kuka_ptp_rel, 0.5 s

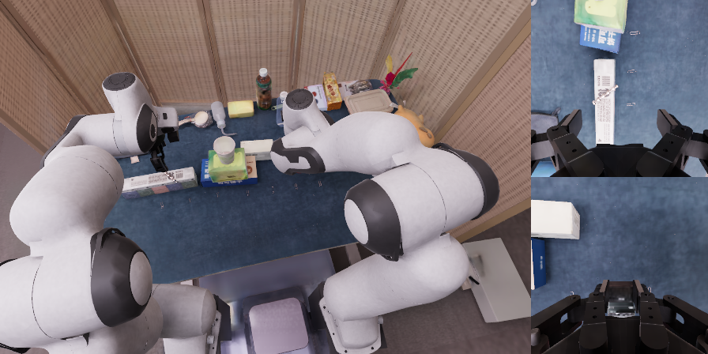R joints 10 -1 3 -143 -13 149 -22, 483 -152 168, 14 -9 -99, 0 -100 9, 26. L joints -8 -15 11 -140 4 126 39, 450 282 266, 1 1 -100, -99 -12 -1, 85. Camera -83 4 1101, 46 -3 -89, -10 -99 -2

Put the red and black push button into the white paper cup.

R: PTP_REL {A1 -0.07, A2 -3.69, A3 6.84, A4 0.07, A5 -18.83, A6 1.64, A7 27.42}
R: GRIP(0.2)
L: PTP_REL {A1 4.17, A2 -3.04, A3 4.82, A4 -0.97, A5 2.73, A6 -1.82, A7 7.07}
L: GRIP(84.9)
